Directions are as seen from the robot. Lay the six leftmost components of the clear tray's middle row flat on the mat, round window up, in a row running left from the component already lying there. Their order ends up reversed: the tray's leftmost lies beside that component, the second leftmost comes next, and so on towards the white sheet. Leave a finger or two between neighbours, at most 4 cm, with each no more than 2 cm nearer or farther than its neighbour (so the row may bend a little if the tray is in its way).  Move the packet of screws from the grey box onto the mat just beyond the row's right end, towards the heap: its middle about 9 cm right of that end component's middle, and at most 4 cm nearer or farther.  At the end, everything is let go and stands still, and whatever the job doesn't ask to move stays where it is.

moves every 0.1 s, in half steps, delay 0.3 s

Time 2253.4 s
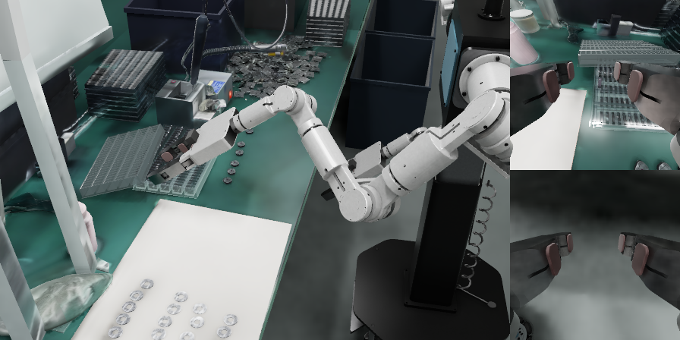C536 R576900770427567515519499598101e710772724 L432769622422560515518499598092e564747553 E500528

L497500496500500488500
L497500496500500490500
L496498499500502492500
L496502499
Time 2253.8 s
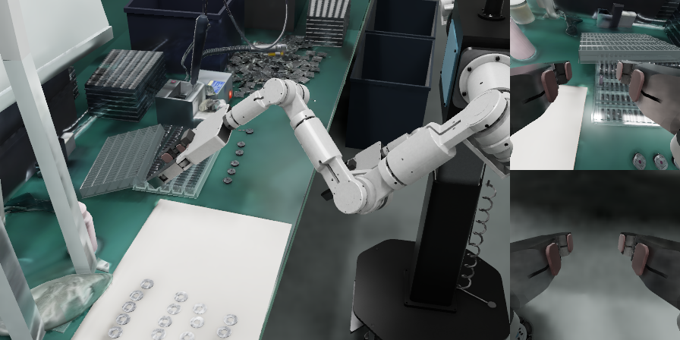C536 R576900770427567515519499598101e710772724 L432772621428568515519498598102e560742554 E500528

L498500498499500496500
L500504498
L496502501500500498500
L498504500499500496500
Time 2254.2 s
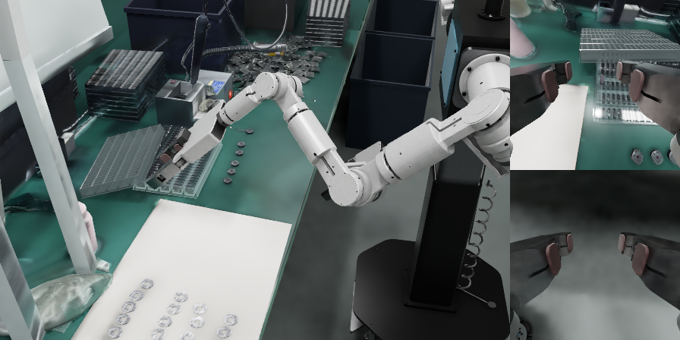C536 R576900770427567515519499598101e710772724 L432773621432572516520497598102e558738556 E500528

L498502498
L498502498500498498500
L498504500499500496500e491484496
L498502502e491484494
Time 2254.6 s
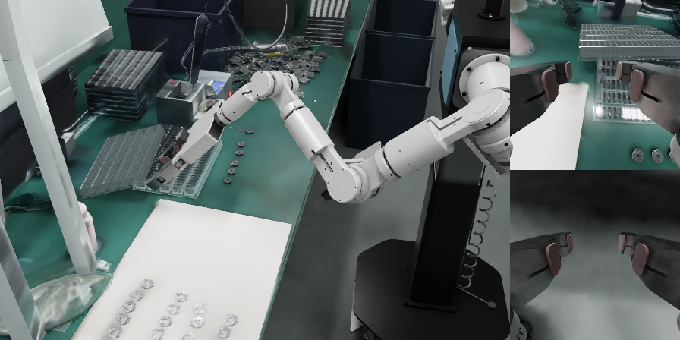C536 R576900771427567515519499598101e710772724 L432774621434573515519497598102e557736556 E500528

L498498498
hold
hold
hold
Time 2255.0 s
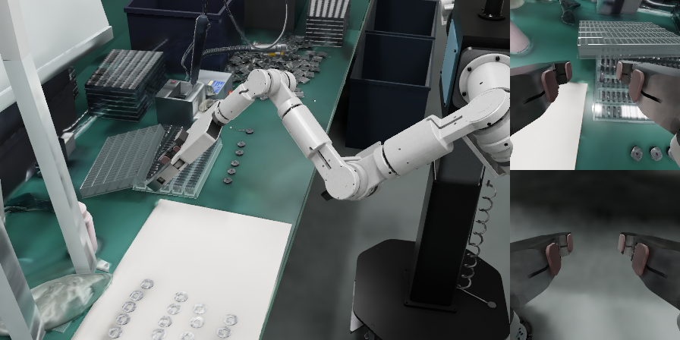C536 R576900771427567515519499598101e710772724 L432775621435575516520497598102e556734556 E500528

L498506498
L498512498
L500508498
L500508500500500498500
L500510500499500496500
L500508500
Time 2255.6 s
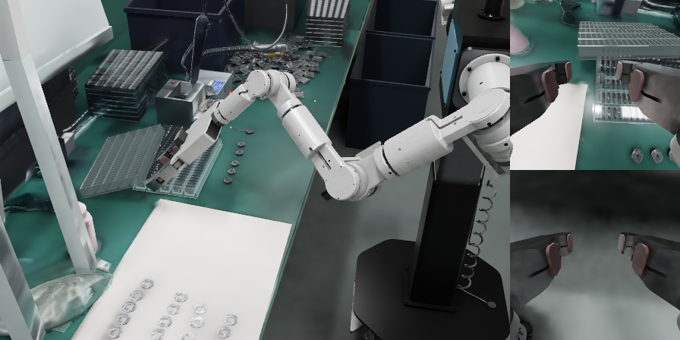C536 R576900771427567515519499598101e710772724 L431775621435574516520497598102e556734556 E500528

L498506500500500498500
L500508500499500496500
L500506500
L504504499
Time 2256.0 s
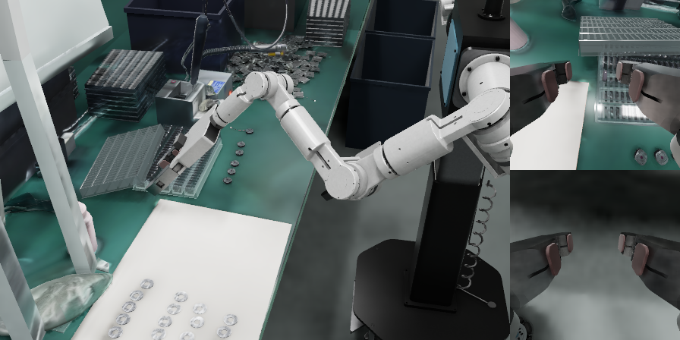C536 R576900771427567515519499598101e710772724 L431778620437576515519497598102e555733556 E500528

L506504499
hold
L504500499
L506500499
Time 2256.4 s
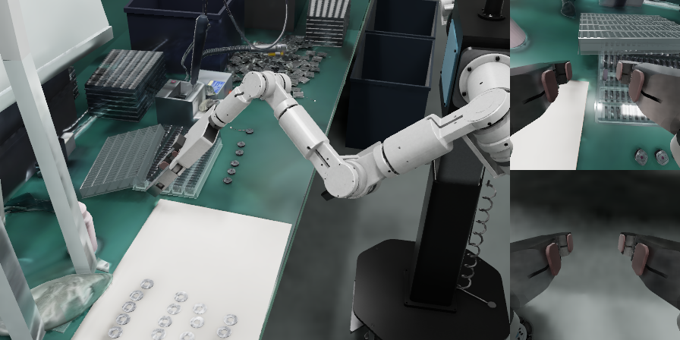C536 R576900771427567515519499598101e710772724 L432779621438577515519497598102e555733557 E500528

L506502499
L504502499
L504500499e497496493
L506500499e497496493
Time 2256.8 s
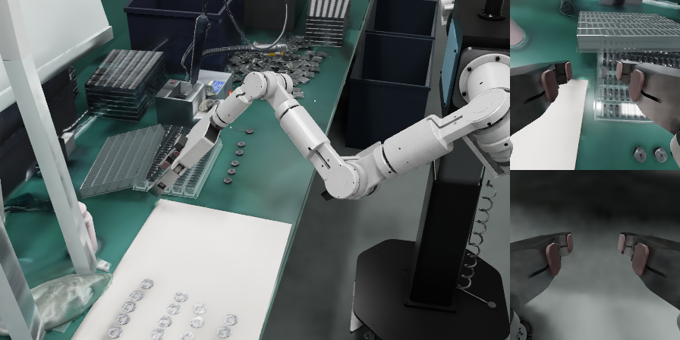C536 R576900771427567515519499598101e710772724 L433779621438577515519496598102e556734556 E500528

L506500497
hold
L504500501
L506500499
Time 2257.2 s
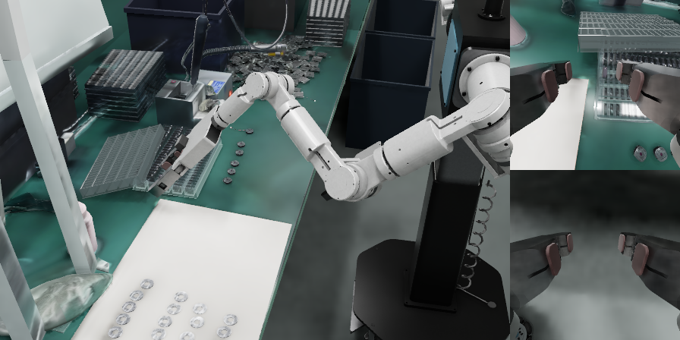C536 R576900771427567515519499598101e710772724 L433779620437577515519497598102e555734555 E500528

L506502499
L504502501
hold
hold
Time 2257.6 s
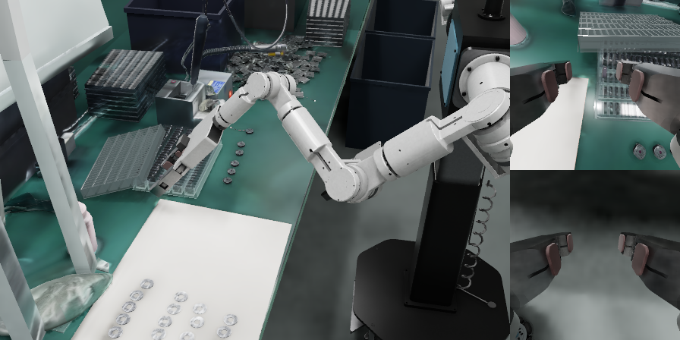C536 R576900771427567515519499598101e710772723 L434779620437576515519496598102e556734555 E500528

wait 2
L504502499
L508500498
L508500498
L504502499
L504500499
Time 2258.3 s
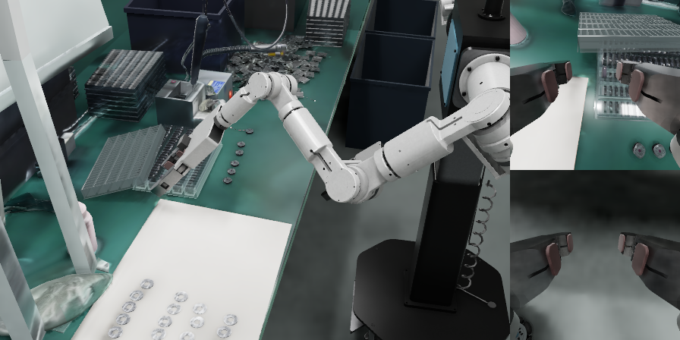C536 R576900771427567515519499598101e710772723 L435778620437576515519496598102e556735555 E500528

L506500499
L506500499
hold
L504502499
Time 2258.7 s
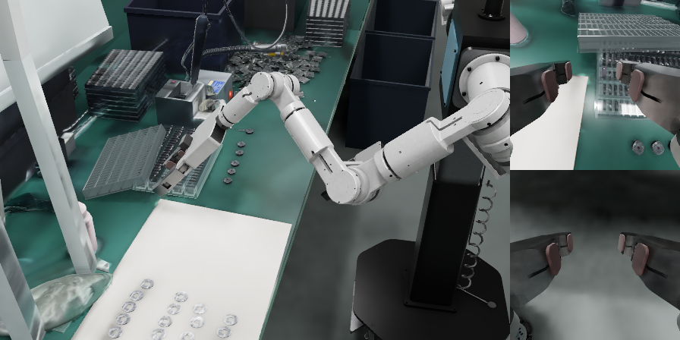C536 R576900771427567515519499598101e710772723 L436778620437576515519496598102e556736554 E500528

L504500499
L506500499
L504500499
L504500499
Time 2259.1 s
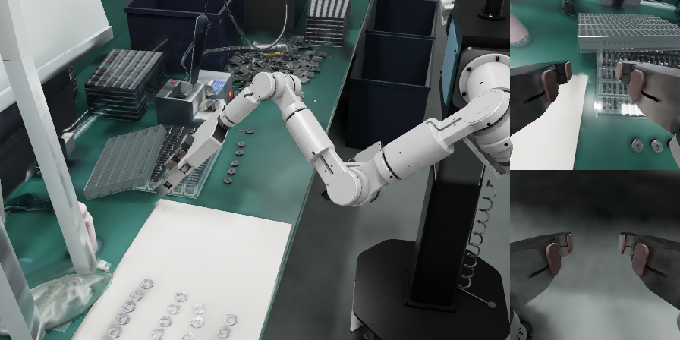C536 R576900771427567515519499598101e710772723 L437778620437576515519496598102e557737554 E500528

L506500499
L506500499
L504502499
L504502499
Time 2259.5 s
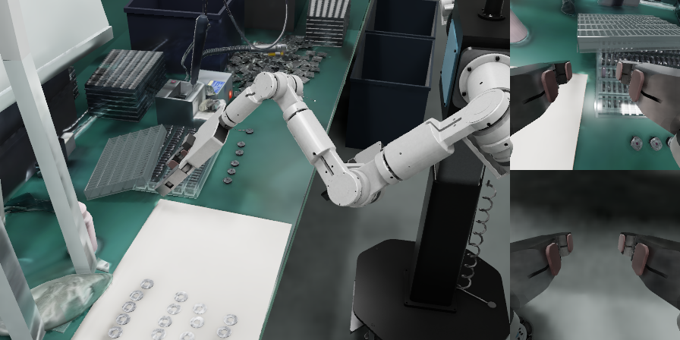C536 R576900771427567515519499598101e710772723 L438778620437576515519496598102e557737554 E500528

hold
hold
hold
hold
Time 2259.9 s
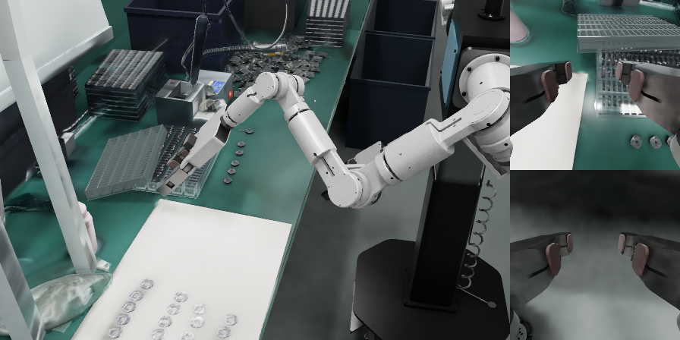C536 R576900771427567515519499598101e710772723 L438777620437576516519496598102e557737553 E500528

hold
L498498502
L496494503
L496490503
L496486501501500504500
L495480497503498514500
L497482494504498520500
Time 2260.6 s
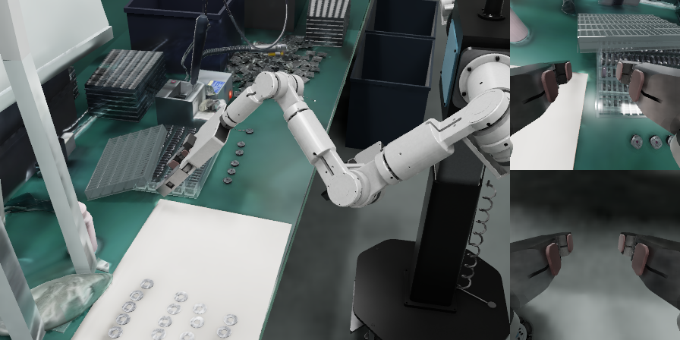C536 R576900771427567515519499598101e710772723 L438778620437576515519496598102e558738553 E500528

L501494494503500516500
L500500492502500510500
L501500494502498508500
L499498494502498508500
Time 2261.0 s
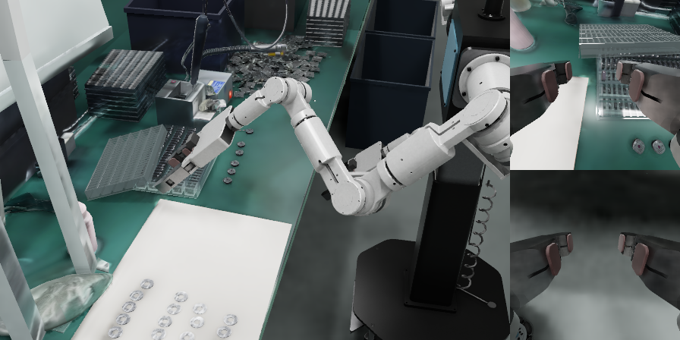C536 R576900771427567515519499598101e710772723 L438775619429569516519497598102e561743550 E500528

L499500496502500508500
L499498494501500506500
L501500496501500506500
L499498496501500506500
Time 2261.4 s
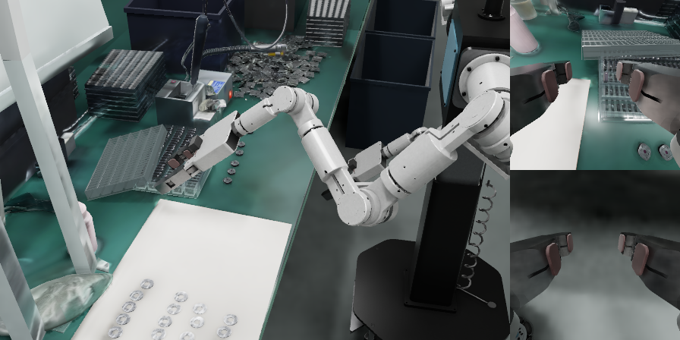C536 R576900771427567515519499598101e710772723 L437774618425564516519498598102e564748547 E500528

L501502494501500504500
L499500494503498504500
L499502494501498506500
L499502494
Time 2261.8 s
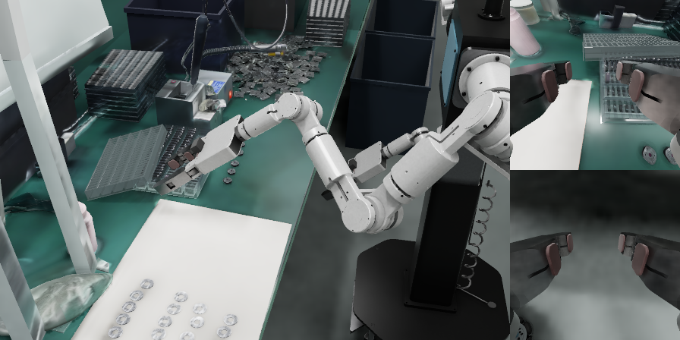C536 R576900771427567515519499598101e710772723 L437774617423561516519498598102e566751545 E500528

L501502494501500504500
L499500494503500506500
L499502496
hold
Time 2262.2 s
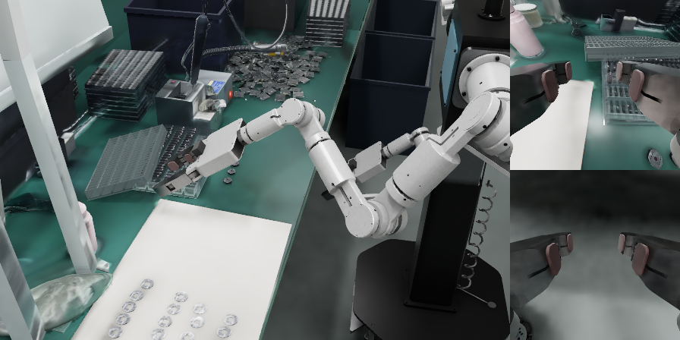C536 R576900771427567515519499598101e710772723 L437774616420558516519498598102e569754543 E500528

hold
hold
hold
L497500496
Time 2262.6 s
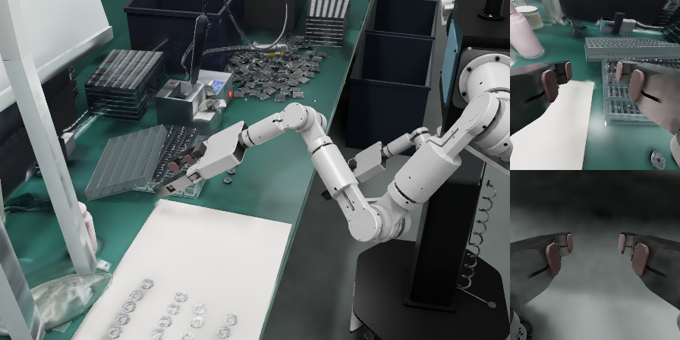C536 R576900771427567515519499598101e710772723 L437775616420557517519498598102e570755542 E500528

L495500493500500502500
L494500491
L496502491
L496502491500500502500
L495502493
L497506496
